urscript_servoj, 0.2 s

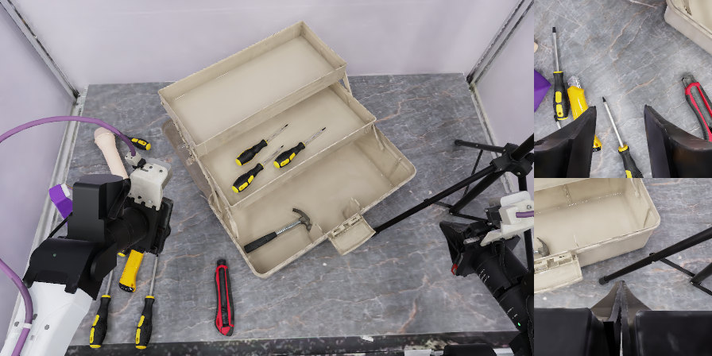R joints 0 28 40 -31 -12 -4, 229 -265 246, 92 22 -31, 23 -97 0, 0. L joints -9 63 56 -43 8 13, 275 247 173, 60 -23 -77, -39 -92 -3, 40. Camera 28 37 842, 45 0 -89, -3 -100 -1
servoj([0.0044, 0.4839, 0.7062, -0.5415, -0.2118, -0.0655]) # right
rq_move(255) # right
servoj([-0.1505, 1.1060, 0.9736, -0.7523, 0.1352, 0.2211]) # left
rq_move(140) # left

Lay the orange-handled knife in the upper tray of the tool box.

servoj([0.0033, 0.9944, 0.7910, -0.6559, 0.2247, 0.2884]) # left
rq_move(127) # left
